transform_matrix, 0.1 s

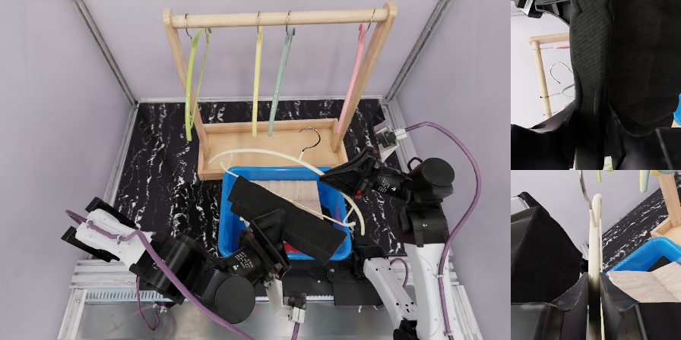R 136 -135 408, 38 93 5, 79 -29 -54, 11. L 17 -20 445, 57 -78 -26, -18 19 -96, 29. Camera -165 22 957, 50 0 -87, -1 -100 -1
right matrix: 0.488 0.788 0.376 0.136 -0.240 -0.293 0.925 -0.135 0.839 -0.542 0.046 0.408; gripper: 0.011
left matrix: -0.802 -0.185 0.568 0.017 -0.596 0.191 -0.780 -0.020 0.036 -0.964 -0.263 0.445; gripper: 0.029

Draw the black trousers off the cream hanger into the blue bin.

right matrix: 0.453 0.801 0.391 0.142 -0.220 -0.325 0.920 -0.136 0.864 -0.503 0.029 0.397; gripper: 0.000
left matrix: -0.800 -0.185 0.571 0.020 -0.597 0.141 -0.790 0.001 0.066 -0.973 -0.223 0.470; gripper: 0.000
